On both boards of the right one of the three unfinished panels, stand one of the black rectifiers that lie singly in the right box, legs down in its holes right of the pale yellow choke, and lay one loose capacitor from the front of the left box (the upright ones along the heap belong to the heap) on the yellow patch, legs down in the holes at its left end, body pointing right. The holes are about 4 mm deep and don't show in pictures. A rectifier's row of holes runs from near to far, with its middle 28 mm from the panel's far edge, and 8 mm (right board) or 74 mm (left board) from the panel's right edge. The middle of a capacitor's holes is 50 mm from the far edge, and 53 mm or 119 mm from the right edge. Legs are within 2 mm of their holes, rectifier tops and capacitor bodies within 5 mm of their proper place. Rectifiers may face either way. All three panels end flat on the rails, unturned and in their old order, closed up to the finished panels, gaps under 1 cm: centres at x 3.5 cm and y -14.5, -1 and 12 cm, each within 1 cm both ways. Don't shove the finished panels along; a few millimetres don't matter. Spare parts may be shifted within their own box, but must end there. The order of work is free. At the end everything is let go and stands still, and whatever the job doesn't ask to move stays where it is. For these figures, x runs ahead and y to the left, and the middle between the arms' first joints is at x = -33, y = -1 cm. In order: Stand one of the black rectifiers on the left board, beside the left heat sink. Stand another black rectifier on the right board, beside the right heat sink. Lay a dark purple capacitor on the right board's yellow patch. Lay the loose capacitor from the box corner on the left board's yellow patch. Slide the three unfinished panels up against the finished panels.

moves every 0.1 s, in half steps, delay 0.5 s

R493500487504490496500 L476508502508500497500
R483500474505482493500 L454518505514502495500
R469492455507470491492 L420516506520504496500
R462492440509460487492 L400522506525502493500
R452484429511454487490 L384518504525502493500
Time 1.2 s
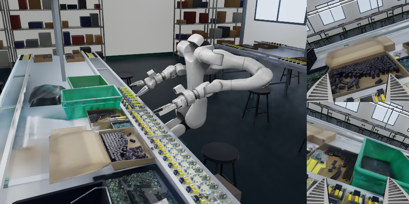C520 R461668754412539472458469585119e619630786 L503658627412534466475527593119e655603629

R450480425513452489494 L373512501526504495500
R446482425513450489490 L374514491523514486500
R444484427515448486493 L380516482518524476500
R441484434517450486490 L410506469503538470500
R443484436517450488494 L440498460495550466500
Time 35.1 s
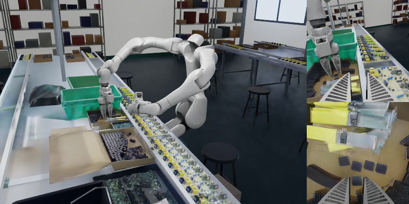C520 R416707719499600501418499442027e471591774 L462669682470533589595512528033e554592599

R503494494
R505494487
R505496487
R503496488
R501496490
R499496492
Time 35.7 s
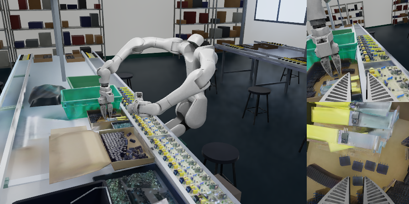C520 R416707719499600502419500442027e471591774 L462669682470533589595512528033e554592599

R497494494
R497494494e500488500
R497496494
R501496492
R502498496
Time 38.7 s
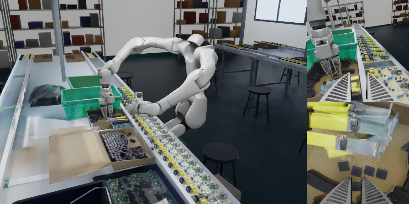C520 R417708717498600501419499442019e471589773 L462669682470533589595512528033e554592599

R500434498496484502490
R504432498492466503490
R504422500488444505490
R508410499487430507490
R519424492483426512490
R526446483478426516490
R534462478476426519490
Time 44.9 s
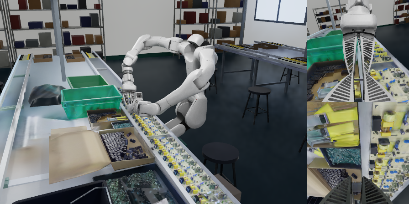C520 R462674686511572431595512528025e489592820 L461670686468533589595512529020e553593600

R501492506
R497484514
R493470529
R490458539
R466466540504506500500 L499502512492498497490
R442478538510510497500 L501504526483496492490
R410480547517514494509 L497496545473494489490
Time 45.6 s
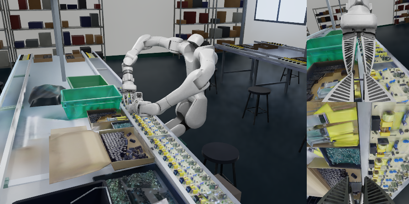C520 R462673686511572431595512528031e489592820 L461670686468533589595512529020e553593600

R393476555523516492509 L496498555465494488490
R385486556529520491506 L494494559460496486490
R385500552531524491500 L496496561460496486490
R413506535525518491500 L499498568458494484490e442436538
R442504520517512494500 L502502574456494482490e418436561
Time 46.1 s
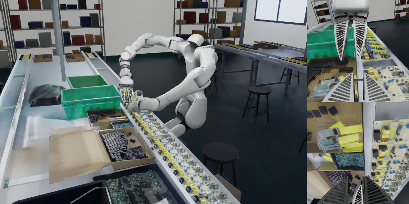C520 R453667696509576435596510525033e491589822 L462673691469542585595510530020e554588600

R473504507510506497500 L512514579452496479490
R494504503 L510514581450498479490
R504504502 L506518578450498481490
R504502502 L504524574452498483490
R504502502 L503538548471500491490e438506615
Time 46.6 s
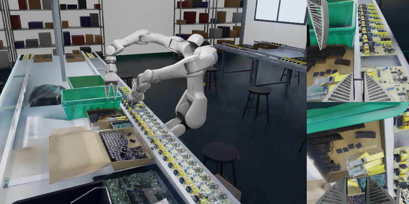C520 R426667709505588454599500511039e481582809 L460674705471572563594507535020e546571606

R504502502e502484500 L501546526490502497490e471532545
R504502502e502482500 L506554501506500499490
R499486488 L506546495515500505490
R502496496 L503532494515500505490
L502518498510500501490
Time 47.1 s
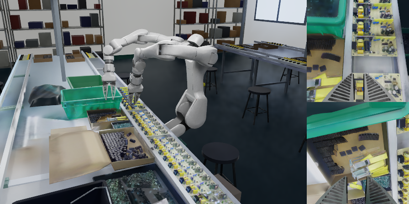C520 R424667710505590456600499509039e479580805 L461680722483594529593505537020e521559636

L502506502
L504502504
L503500506
L501500506
L501498506
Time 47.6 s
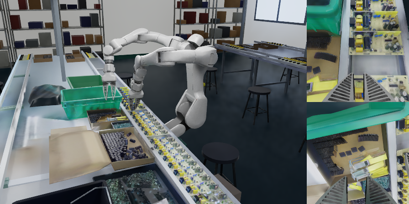C520 R424667710505590457600499509039e479579805 L462690722482593532593505537020e519567635

hold
hold
hold
L500502500
L500504498
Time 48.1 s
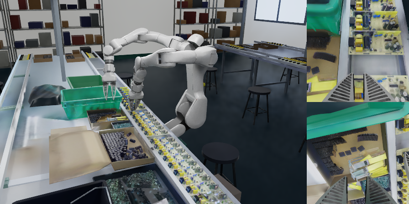C520 R425667710505590456600498509039e479578805 L462691722482592534593505537020e520568633

L500504498
L500504498
L498504498
L498506498
L500506498
L500504500
L500504500
L500504498
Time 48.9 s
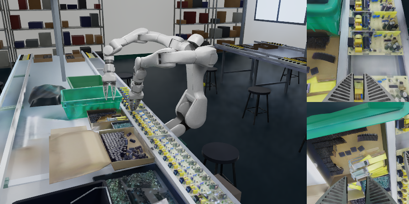C520 R425667710505590456600498509039e479578805 L462691722482592534593504537020e520568633

L500506498
L498504498
hold
hold
hold
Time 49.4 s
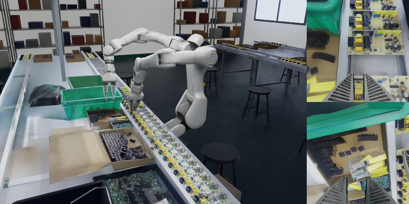C520 R425667710505590456600498509039e479578805 L462692722482592534593504537020e520568633

hold
L500502500
L500504500
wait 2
L500500500500500502514
L500500500500500502511
L500500498500500500508
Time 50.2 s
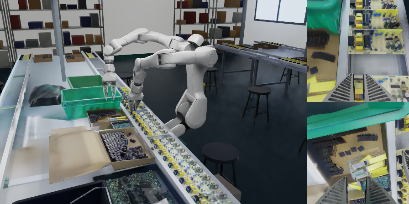C520 R425667710505590456600498509039e479578805 L462693722482592534593504537020e520569633

hold
hold
hold
L500494500
L500488500
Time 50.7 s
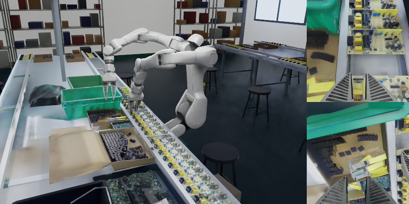C520 R425667710505590456600498509039e479578805 L462693722482592534593505537029e520569633

L502468502
L504450502
L505442485
L507440473498498498500
L509456429489490491500
L509474391482484484500e519472486
L505488373480480480500e515478492
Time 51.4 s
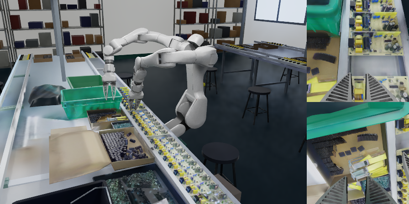C520 R425667710505590456600498509039e479578805 L462689723482592535593505537029e520567633

L505494371478478480500
L505496371478478480495
L505496375480480482495
L505496375480480484500
L508496379478482484500e501468526
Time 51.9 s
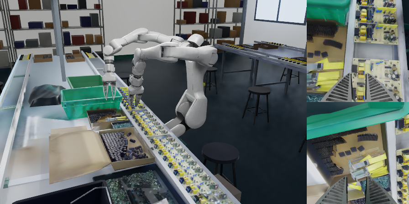C520 R425667710505590456600498509039e479578805 L464680707488596526590500543029e525559630

L508496379478482486500e497470530
L500490381481484490500
L502494383481484490500
L508498383481482488500
L505516389481482488500
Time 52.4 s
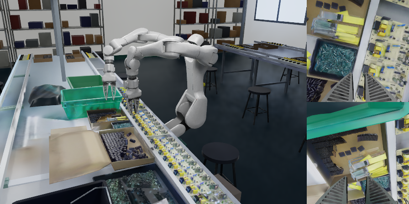C520 R425667710505590456600498509039e479578805 L467681674502600507580494559024e526554632

L499534396481484488500e465530548
L498548440485488491500e463540550
L486548483492494497500
L494534499
L500514500
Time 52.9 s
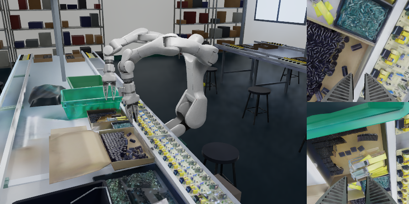C520 R425667710505590456600498509039e479578805 L469682642513599490570498571024e524552638

hold
hold
hold
L500508502504500504500
L500514500509500509500
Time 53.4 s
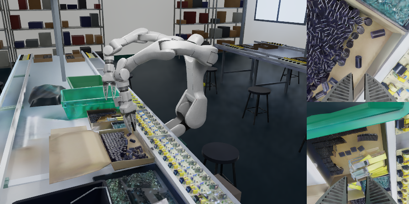C520 R425667710505590456600498509039e479578805 L469691630519597482564501577024e518559645

L502530500511498511500
L502542498511498513500e521502452
L504556502509498507500e505516475
L500554500
L500546502
L504536504
L502522502
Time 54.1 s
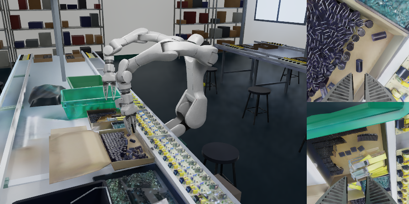C520 R425667710505590456600498509039e479578805 L468696630513598488564501577024e520559638

L500514502
L498506502
hold
hold
hold
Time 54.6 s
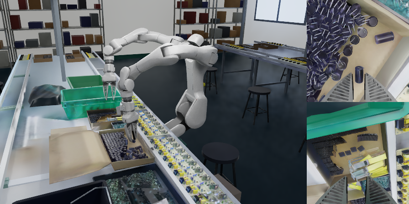C520 R425667710505590456600498509039e479578805 L468706630511599490564500577024e520564636

L500502500500500500484
L500500502500500500484
L500500502500500500493
L500500500500500500493
L500500500500500500493
hold
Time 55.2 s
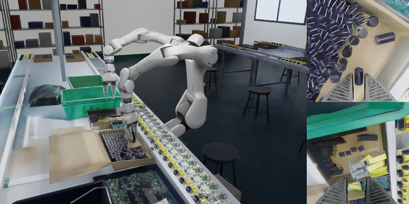C520 R425667710505590456600498509039e479578805 L468708630511599490564500577020e519565636

hold
R508500495494500499500 L500492500
R515498490488498499500 L500486498
R529498487482496498500 L500466498
R536498482477496496500 L502448498
R540496482476496497500 L500432496
R540496482474494497500 L499424494
R538496480474494497500 L499438494507514505490
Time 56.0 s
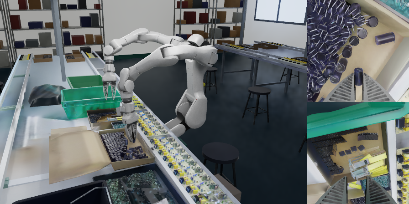C520 R425667710505589454600499509039e480579807 L468707630511599490564500577015e520564636

R536498482476496497500 L500454496517530508490
R538498482476496497500 L499454506530548515490
R539498484476496498500 L497446514536560520490
R539500486478496498500 L497446530537562528490
R539500486479496496500e522514522 L494452541534564535490
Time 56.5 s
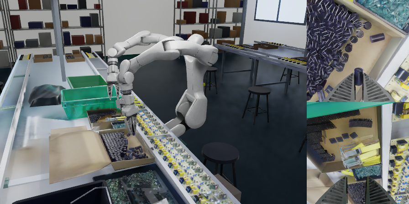C520 R434665705509578438599500514039e486585817 L468694630511599491565500576015e524556634

R537500486479496496500e520512518 L495460551532564539490
R530488481478496500500 L498466555530562541490
R532490481478498500500 L500472554528558541490e574554436
R539500484480498498500 L497474553526554542490e555562448
R539500486482498498500 L501482550524552542490
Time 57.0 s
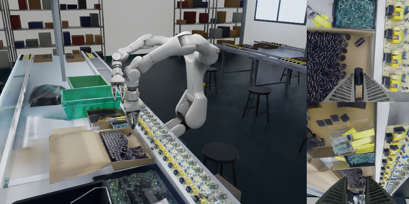C520 R443664701513564424598502519039e493592824 L468684634495599514593500536015e542548618

R537500486482496498500 L501484552522552542490
R537502486482496498500 L502484556521552546490
R535504486484498498500 L506488560519552552490
R535502486484498498500 L510494557517544550490e501564486
R535500484484498500500 L512498553515536545490
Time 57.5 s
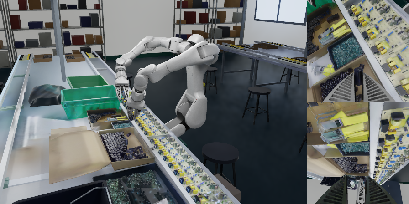C520 R451662697516549414598506521039e498596827 L467675648476586544594533487015e559557603

R534504480484498500500e495506494 L513506547514528543490
R538508476484496500500e489506489 L509504547512526543490
R523500467490496501500 L507502550513526545490
R516508464 L505498552513526547490
R511512471 L504502540510520535490
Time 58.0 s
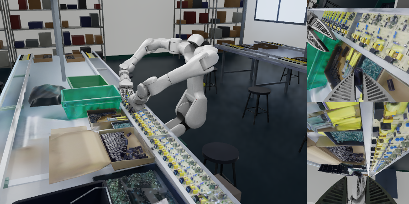C520 R459661693518535408597509522039e500600828 L466668663466564569555573459015e559570599

R510508477 L503502530507516525490
R505504487 L498502516504508516490
R504502496 L496504502e504514498
L498502498
L506510495
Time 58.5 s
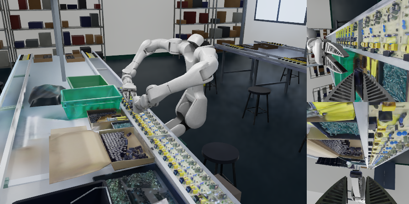C520 R465662686520527406597510523039e497601826 L467667675463541583510591459015e560580597

L504508496
L502506496
L500502496
L500502498
hold
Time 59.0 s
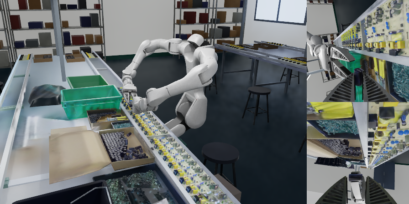C520 R465663684520527406597510523039e496602825 L467666678464535586499593462015e559584597

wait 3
R501502492
R502504484498502500500
R504506477
R507508475
R508506477
R506504479
R505504485
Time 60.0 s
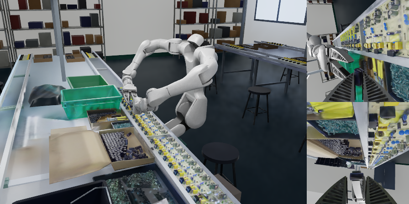C520 R465663683519527406597510522039e495602824 L467667678464536586499592462015e559584597

R503504490
R500502496
hold
hold
hold
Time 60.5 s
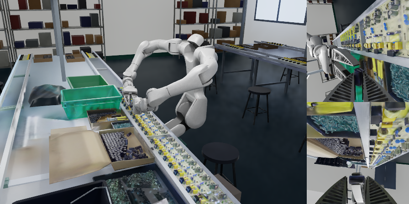C520 R466664678519526405597510522039e493603822 L467667678464536586499592462015e559584597

R498500500500500500483
R500500500500500500483
R500500500500500500491
R500500500500500500493
R500500500500500500493
R500500500500500500493
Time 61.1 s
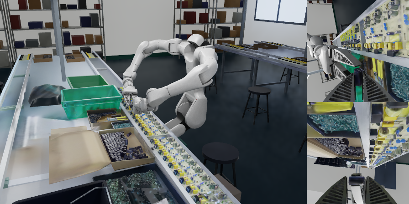C520 R467665677519526405597510522035e492603821 L467667678464536586499592462015e559584597

L500500500500500500514
L500500500500500500513
L500500500500500500510
hold
hold
hold
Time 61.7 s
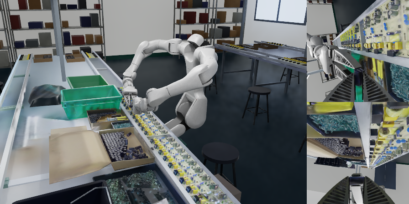C520 R466665677519526405597510522029e492603821 L467667678464536586499592462016e559584597

L505496491
L508492483
R503502508508510495490 L515482466
R504506518517518490490 L517474452
R503504532528528483490 L508484463495494492500
R498500538534536478490 L496496482491490487500
R500498542538540476504 L495506490486488479500
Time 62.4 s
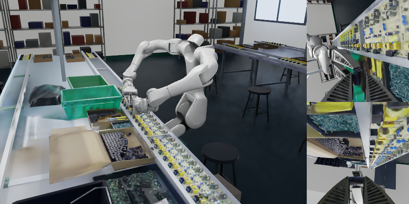C520 R466665677519526405597510522029e493603822 L468667677464536586500592461026e560584597

R503500544540540476500 L495510486481484474500
R507502544538538478490 L492510485477482472500
R506502540538536480490 L490508485477482472500
R508502537536534480490e457442472 L484508482475478470500
R510504537536530480504 L484512482473476469500
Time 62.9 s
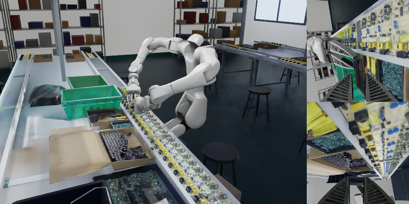C520 R467668683503545411600493500029e500597829 L469666669462543582509590457026e564581596

R504500536534530482500 L482514478468470467500
R500502534534530482490 L479518474464464464500
R502506538536532480490 L477518476464462467500
R502508540538536480504 L477522476463462472500e454474523
R502508540542538480500 L481542472463460474500e435488529
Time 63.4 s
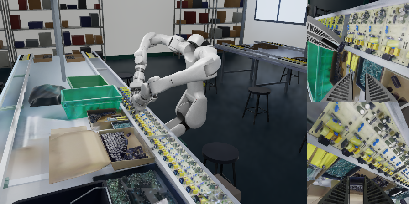C520 R468672694489573433589477460029e498587828 L468672665465569564542572445026e565573597

R500510542544540477500 L489568473465458473500
R499518546547544473500e455470398 L492570481476472482500
R501524548549548471490e459488394 L493562489485486491500
R501544530532530483490 L499538494493494495500
R493556511514512495504 L498512502
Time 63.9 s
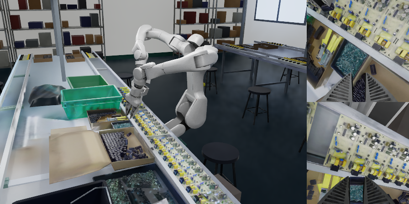C520 R470674705491593465565479427029e485572813 L462678657473592528577538448026e557565601

R499556506501504508500
R494550503494502519500
R492532503494498519490
R490518501497500514490
R490510499499500508504
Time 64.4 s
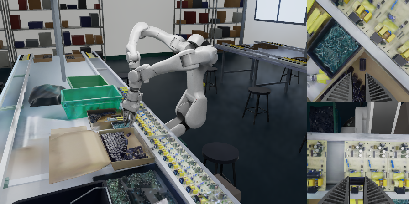C520 R471681714505600499535497406029e477566793 L460691652481598508588521458026e544565608

R500500500500500500500
R500500500500500500490
R494496499
R496494500500500502504
R496496500
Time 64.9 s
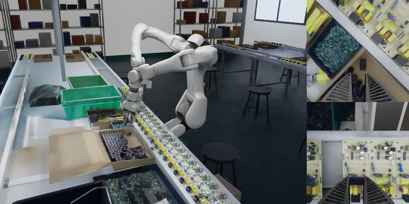C520 R472689715497600497533498406029e476568794 L460692652481598508588521458026e543565608

R496498498500500502490
R496498498
R498498500500500500504
hold
R498498500500500500490
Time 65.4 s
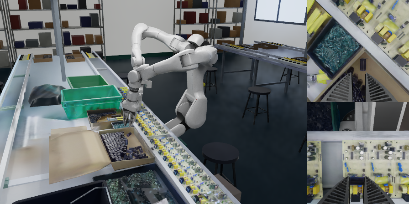C520 R472688715497600497533498406029e476568794 L460692652481598508588521458026e543565608

R494498501498500504490 L504508502506502497500
R492498501499498508504 L507514505514502495500
R490502501499498506500 L509530507515502492500
R484506502498498504490 L507544507514502495500
R486508501 L507554505508502497500
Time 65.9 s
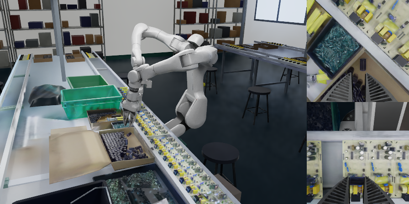C520 R472688715497600497533498406029e476567794 L460692652481598508588521458026e543566608

R488510501500498502504 L505558506
R490510501 L504548502
R492510501500498502490 L504536502
R494510501 L502522502
R494508503500498502504 L502514502
